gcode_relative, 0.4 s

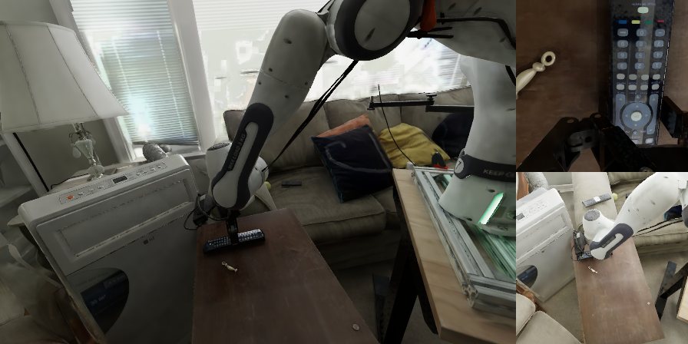R 624 128 18, 0 1 -100, 58 -81 0, 49. Camera 289 581 529, 40 -81 -42, -91 -40 -8

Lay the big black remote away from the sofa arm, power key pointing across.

G91 G1 X-20.8 Y17.9 Z45.4 A-0.3 B-0.2 C19.4 S9.0
